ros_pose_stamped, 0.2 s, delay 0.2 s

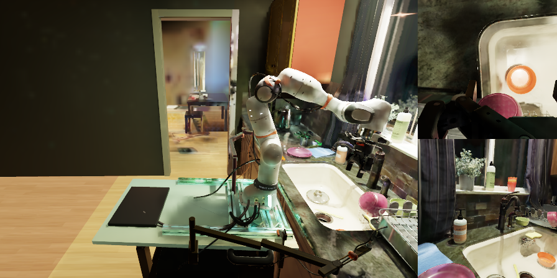R 341 -193 246, -22 -14 -97, 1 99 -14, 88. Camera -285 -1168 781, -4 93 -36, 100 5 0
pose: {position: {x: 0.3406, y: -0.1931, z: 0.2464}, orientation: {x: -0.011, y: -0.991, z: 0.071, w: 0.110}}
gripper: {position: 0.0881}

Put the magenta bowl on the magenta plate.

pose: {position: {x: 0.4128, y: -0.1942, z: 0.2240}, orientation: {x: -0.326, y: -0.923, z: 0.177, w: 0.105}}
